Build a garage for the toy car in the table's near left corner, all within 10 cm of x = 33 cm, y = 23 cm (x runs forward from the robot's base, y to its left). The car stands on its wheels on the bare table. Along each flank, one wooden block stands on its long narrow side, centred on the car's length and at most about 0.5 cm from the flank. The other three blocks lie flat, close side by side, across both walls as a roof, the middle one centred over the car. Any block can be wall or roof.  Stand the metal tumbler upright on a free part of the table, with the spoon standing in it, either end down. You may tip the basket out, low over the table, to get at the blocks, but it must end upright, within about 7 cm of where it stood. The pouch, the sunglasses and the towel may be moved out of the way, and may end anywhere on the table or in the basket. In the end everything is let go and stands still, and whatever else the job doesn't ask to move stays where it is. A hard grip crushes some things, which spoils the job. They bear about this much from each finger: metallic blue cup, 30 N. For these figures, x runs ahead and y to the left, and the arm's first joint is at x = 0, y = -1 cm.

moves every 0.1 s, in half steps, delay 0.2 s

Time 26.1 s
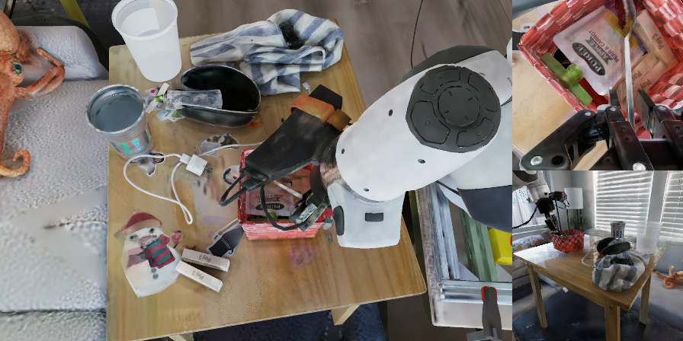C563 R512645312478596518565501576024e630543345

R491498511504504505500
R491498511504504505500
R491498508503504503500
R494500505
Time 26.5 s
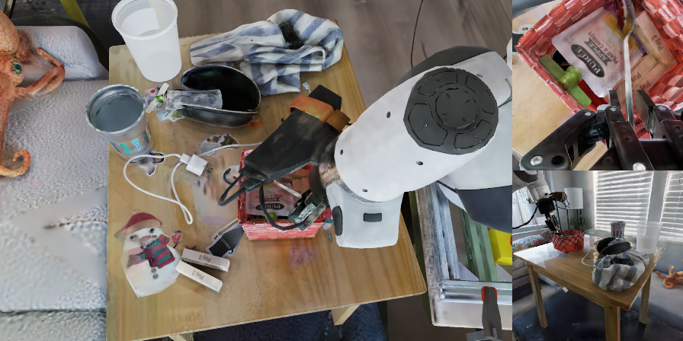C563 R512645312478596518565500576024e630543345

hold
hold
hold
hold
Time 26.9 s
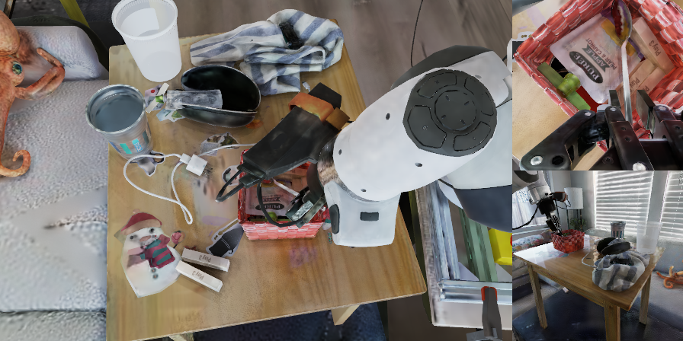C563 R511645313477595520567500575024e630543345

hold
R499498498500500500477
R499498498500500500477
R500498500500500500479
R500498500500500500490
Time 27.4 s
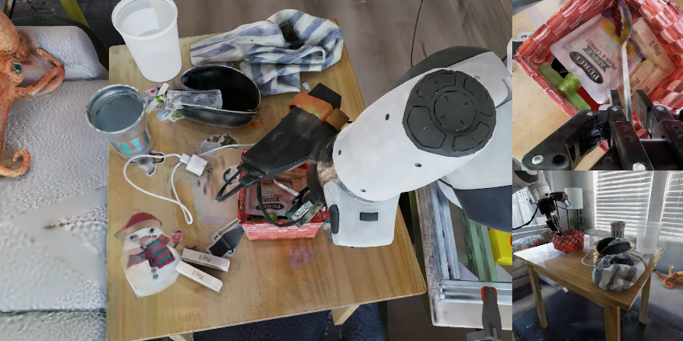C563 R511645313477595520567500575016e630543345

R500498500500500500495
R502498499500500500495
R500500500500500500495
R502500499
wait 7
R505488496
R511476491
R521452484
R531432478
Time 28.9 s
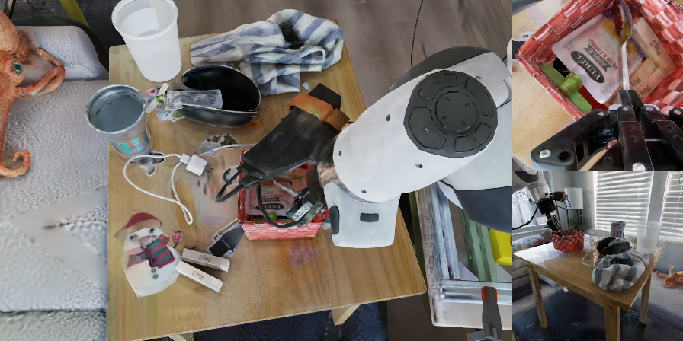C563 R511644313477595520567501575005e630543345

R534394478
R535366480
R524350487496506498495
R512344492490510498495
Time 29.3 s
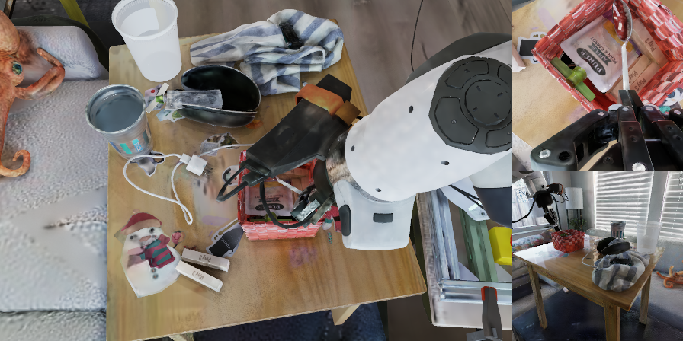C563 R512635310476595521567500574005e633544346

R485376507480520496495
R462410517472530495495
R441444527468538493495
R431466531466542495495
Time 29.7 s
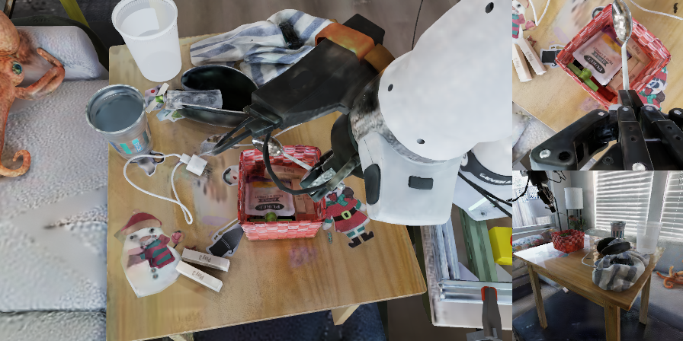C563 R512613310475595519572505570005e638545347

R426476527465544493495
R423476524466544495495
R421472521465544496495
R419470520465544499495
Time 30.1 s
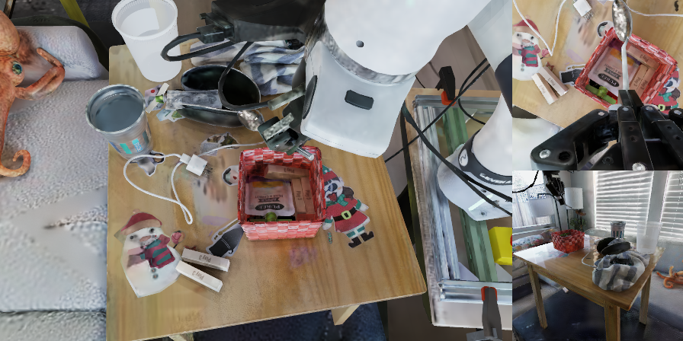C563 R503606316477597509584515551005e632543347

R418470521463544500495
R416470520463544500495
R415474521463544500495
R414478519464544502495
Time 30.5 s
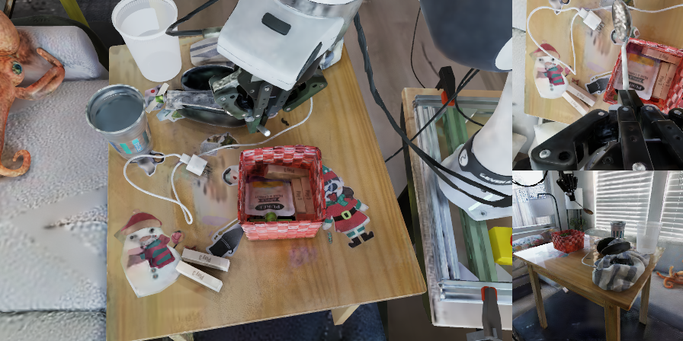C563 R491602321478597499594522528005e624542346

R411486519464544502495
R408490519466544500495
R408494519466544500495
R406496520464544502495
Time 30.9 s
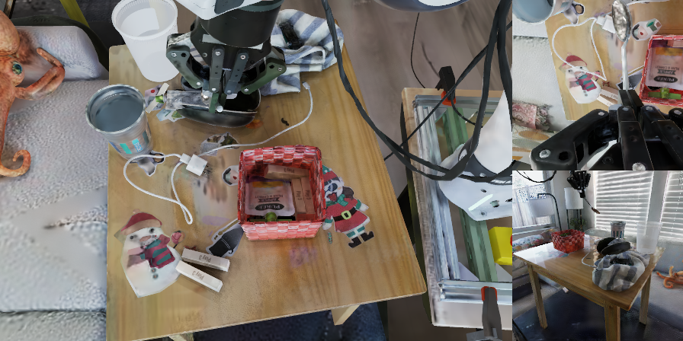C563 R480599325475596489597526501005e615541347

R406498520464544502495
R405498522464544502495
R405496522464544502495
R405496522466544503495
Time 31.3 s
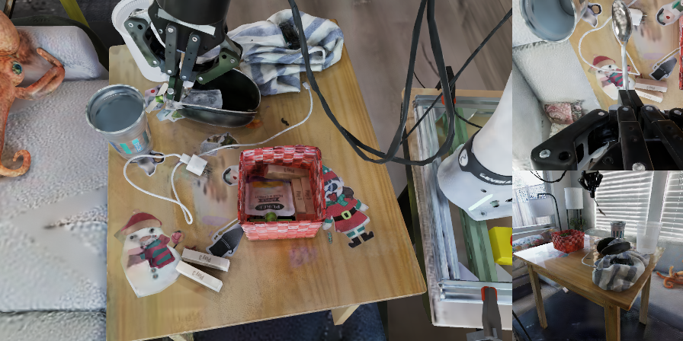C563 R465599330469593479593525472005e606541348

R405496522466544503495
R406496523467544502495
R406496523467544502495
R406496523466544503495
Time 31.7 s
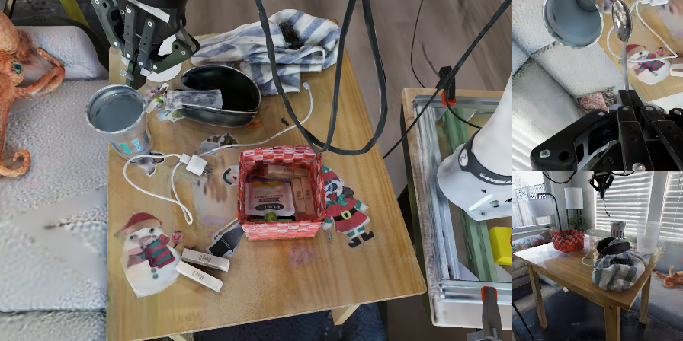C563 R454599334463589473584521450005e598542350

R430496514476530503495
R435498514477528501495
R441494511477526501495
R441492511479526503495
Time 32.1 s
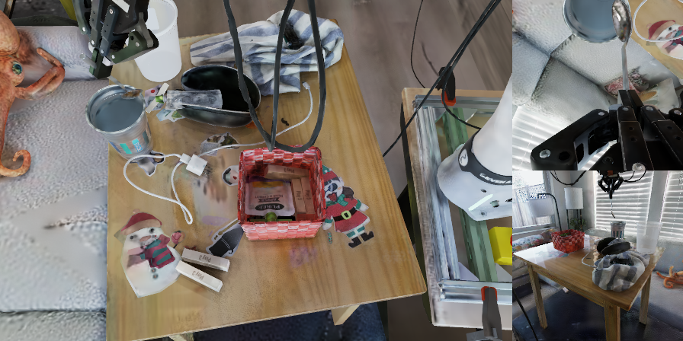C563 R442599338456584470572513432005e591544351

R457494508484518503495
R461496507486514502495
R466496506487514501495
R467496505489512502495
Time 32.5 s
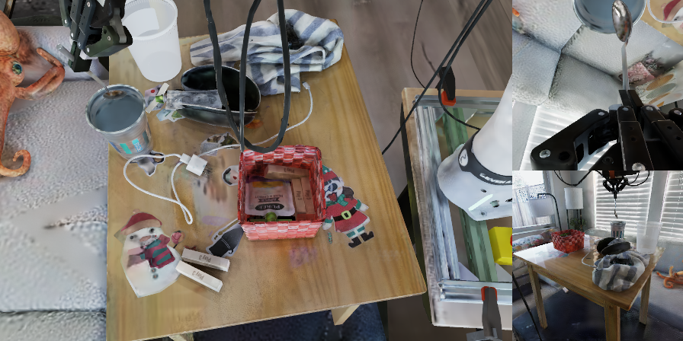C563 R435599340451581468563508423005e586545352

R470496505489512502495
R471498504489510502495
R474498504491510502495
R474498504491510502495
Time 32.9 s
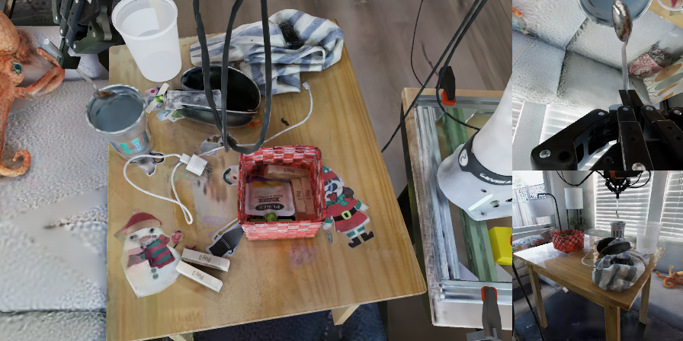C563 R431599341449580468557503418005e583546352

R476498503491508502495
R482498500493506501495
R487498501
R492496499
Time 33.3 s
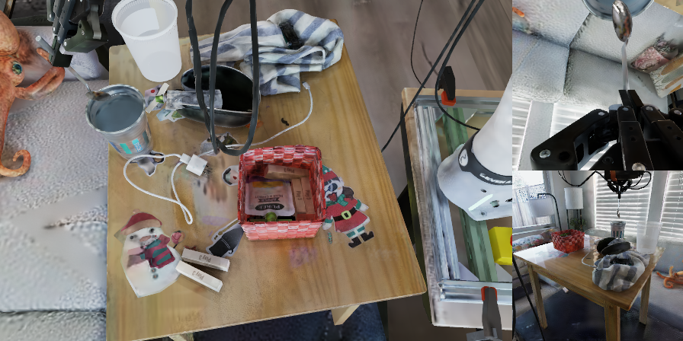C563 R429599342447579468553501415005e582547352

R493496498
R495496497
R495498497
R496500498
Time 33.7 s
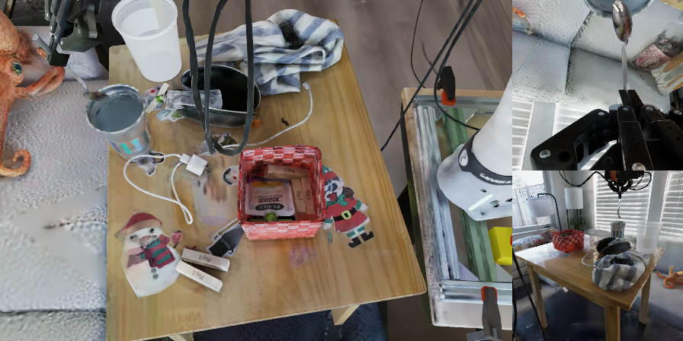C563 R428598342447578468552500415005e581547353

hold
hold
R499500496
hold
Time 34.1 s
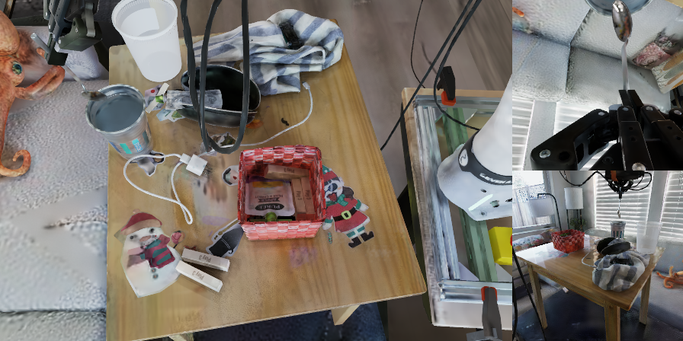C563 R427598342447578467552499414005e581547353

hold
hold
hold
hold
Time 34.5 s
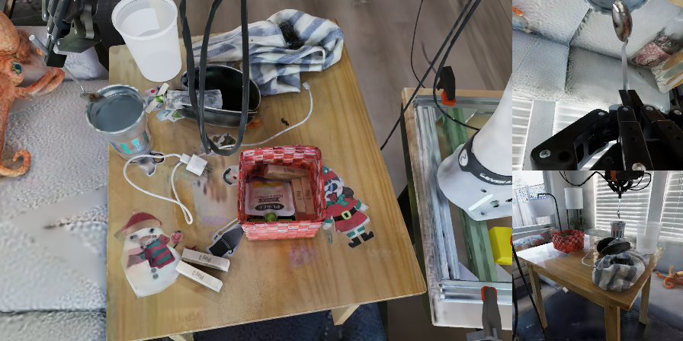C563 R427598342447578467552500415005e581548352

hold
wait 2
R505530503
R511558506
R515586511501498502495
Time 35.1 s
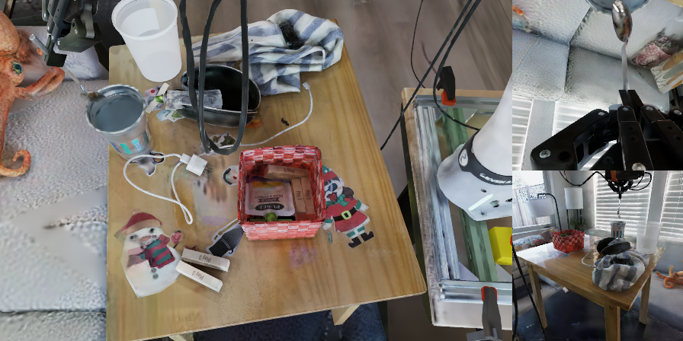C563 R427598342447578467553500415005e580548352

R520602511
R525608513
R526598512
R525572507
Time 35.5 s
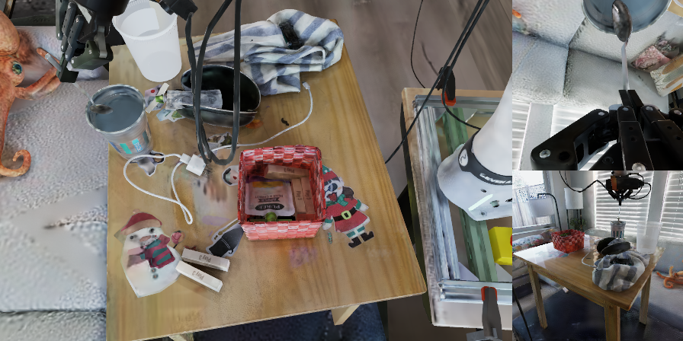C563 R428609343446577466553500415005e580548353

R524558506
R521548503
R520544501
R518540503
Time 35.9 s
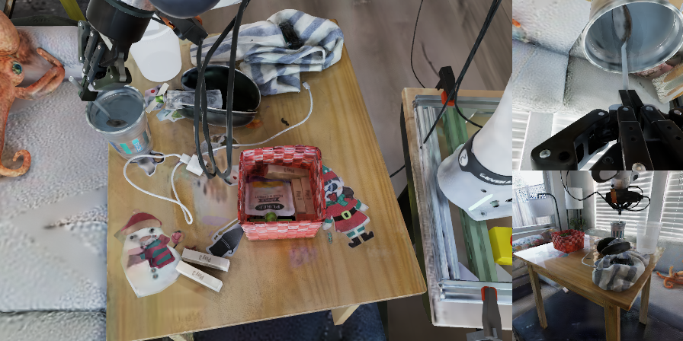C563 R429621344446577466553500415005e579548353

R515536502
R514530504
R513526502
R513522502
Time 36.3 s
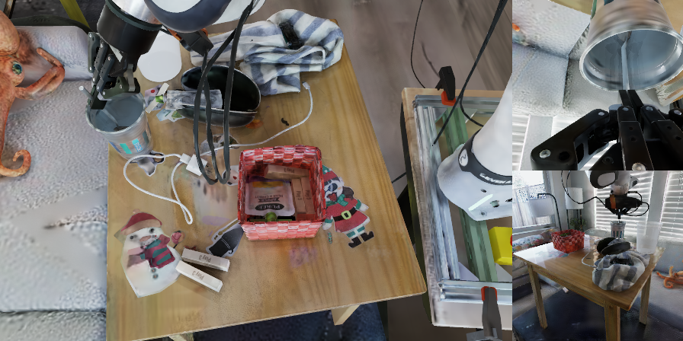C563 R431627345446577466553500415005e578549353

R514522501
R514522501
R513516499
R511512501
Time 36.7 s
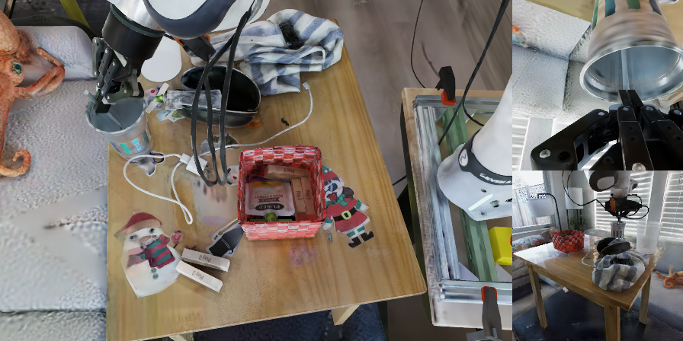C563 R431630345446577466553500415005e578549353

R510506499
R510504499
R510504499
R510504499
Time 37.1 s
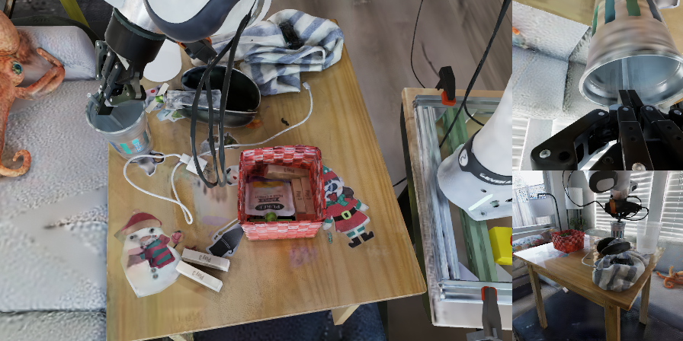C563 R431631345446577466553500415005e577549353

R510502499
R508500501
R507498499
R506496500
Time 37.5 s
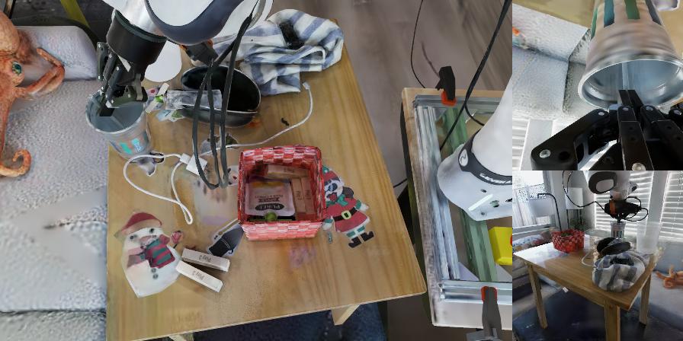C563 R432632345446578467553501415005e577549353

R506494500
R504496499
R503496500
hold
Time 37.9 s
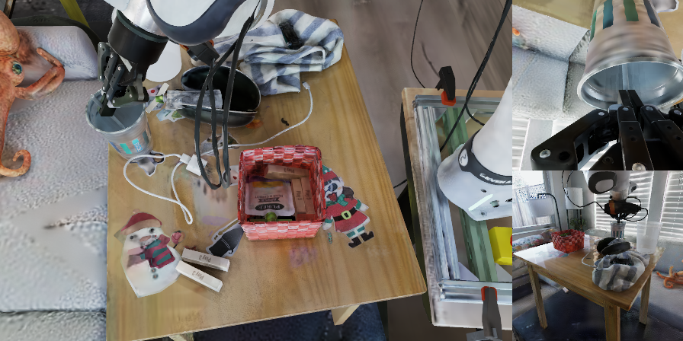C563 R432632345446577467553501415005e578549353

hold
hold
hold
R500502500499500498540
R500502500499500498540
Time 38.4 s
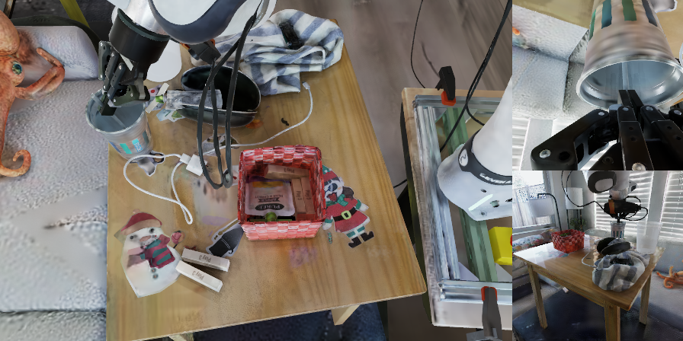C563 R433631345446577467553501415005e578548353

R500502500499500498540
R499502498499500498540
R499502498499500498540
R499502498499500498540
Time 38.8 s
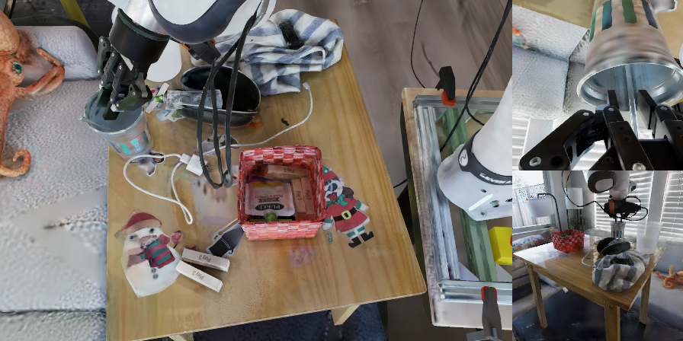C563 R433631345446577467553501415031e578548353

R499502498499500498535
R499502498499500498525
R499500498500500500516
R498502501500500500506
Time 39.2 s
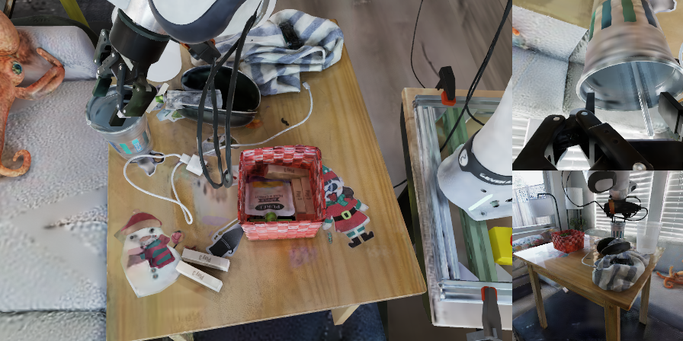C563 R433631345446577467553501415070e578548353

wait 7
R508474506
R519448513
R542412527
R564384540500502500500
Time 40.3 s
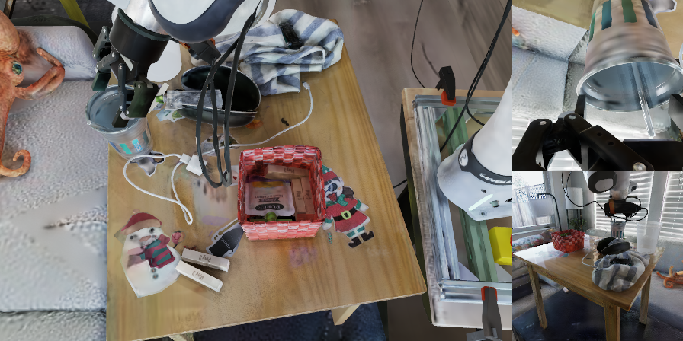C563 R433631346446577466553500415081e579548353

R602402568498504501500
R634436587498508501500
R660480602500508503500
R673506604498508504500
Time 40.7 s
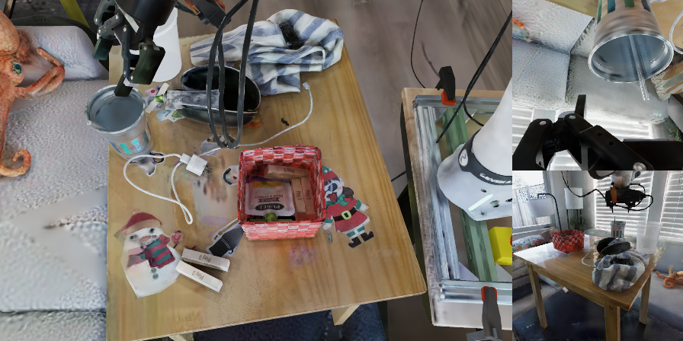C563 R441616355444576466552500415081e590544353

R676516602500506506500
R674518600500506506500
R673514599498506507500
R671512596497506508500
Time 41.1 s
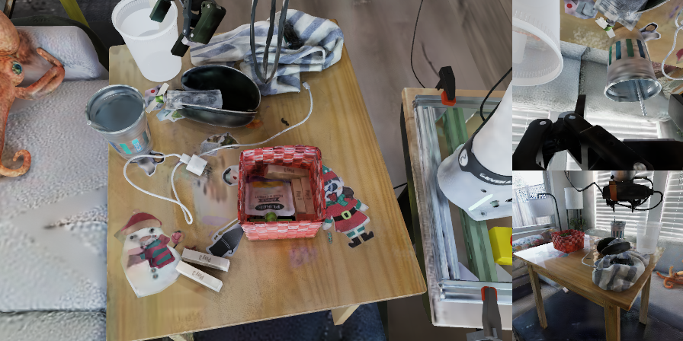C563 R459617370442574468548500412081e605541352

R669510594497506508500
R665510592498506510500
R657528589498506510500
R651548586498506510500
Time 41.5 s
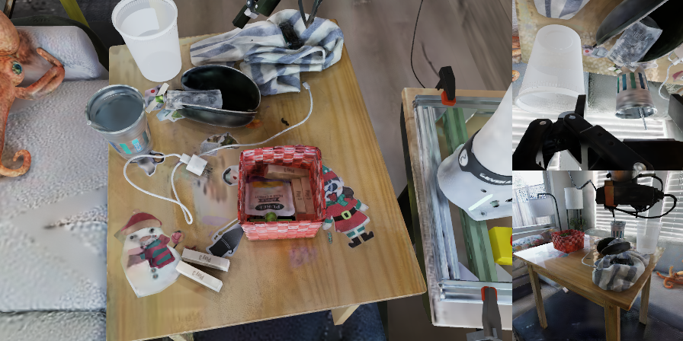C563 R482619388438572469544499410081e621541351

R637578575498506507500
R622598567498504507500
R597598551500504506500
R578588541500502506500
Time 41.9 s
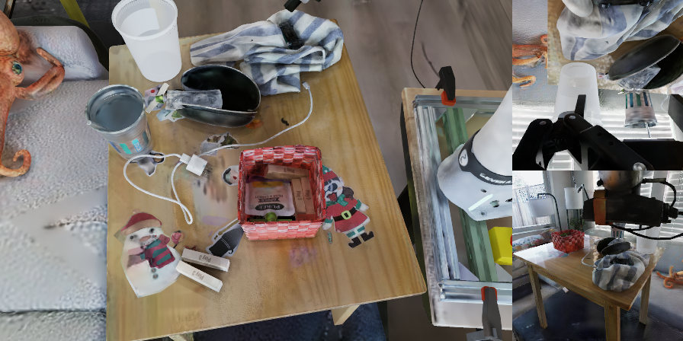C563 R503626403433569471539500408081e632543349

R548558525
R525532513
R508516506
R501508502
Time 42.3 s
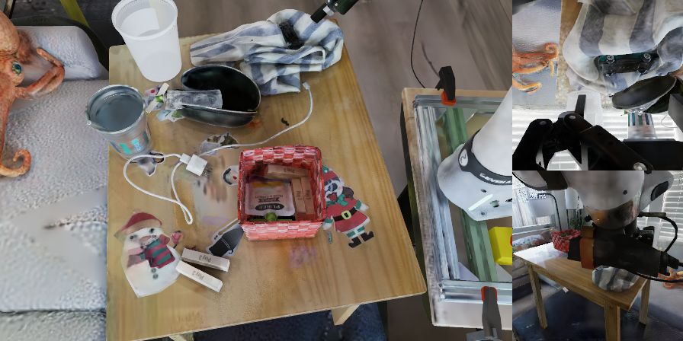C563 R515638409431567471538499407081e634544351

R501508502
R501508502
R501508502
R503506503
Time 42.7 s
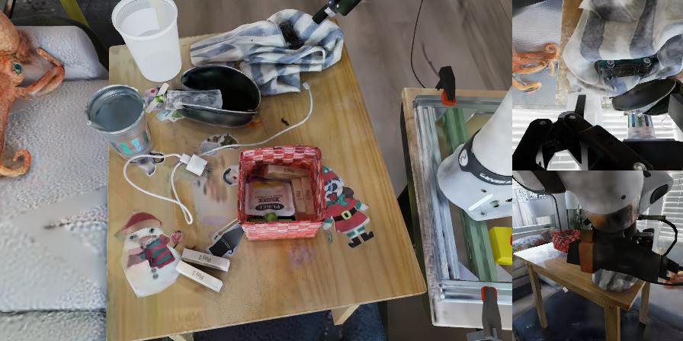C563 R515638410431567471538500407081e634544351

R501504504
R501502504
hold
hold
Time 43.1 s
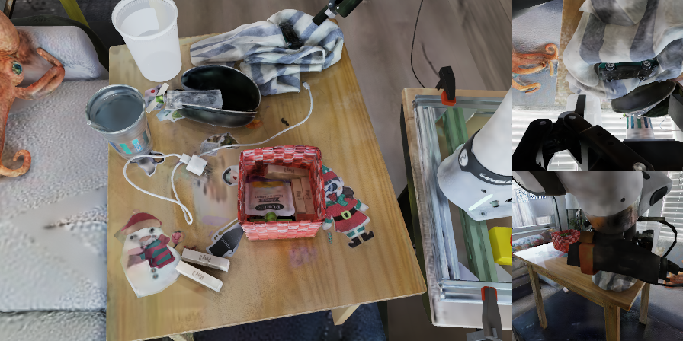C563 R515639410431567471538500408081e633543351

hold
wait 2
R484520485
R469538474
R459550464
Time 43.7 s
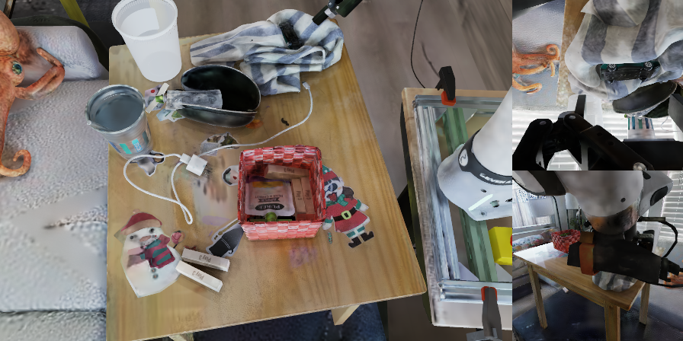C563 R515639410431567472538500407081e633543352

R465544469
R470544478
R478538487
R482536492
